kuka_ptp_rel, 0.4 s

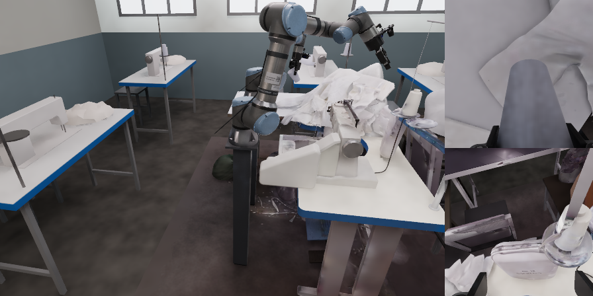R joints -49 -104 -86 -52 61 50, 691 -53 479, 62 -11 -78, -25 -96 -7, 87. L joints -18 -111 -99 -70 95 45, 278 783 224, -14 -14 -98, 44 -89 7, 69. Camera 144 -1607 812, -17 86 -48, 98 18 -2

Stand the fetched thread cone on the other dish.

R: PTP_REL {A1 0.30, A2 0.02, A3 1.99, A4 -2.83, A5 1.58, A6 -0.05}
R: GRIP(87.6)
L: PTP_REL {A1 -0.30, A2 3.17, A3 -3.16, A4 1.61, A5 -2.95, A6 -0.72}
L: GRIP(28.7)
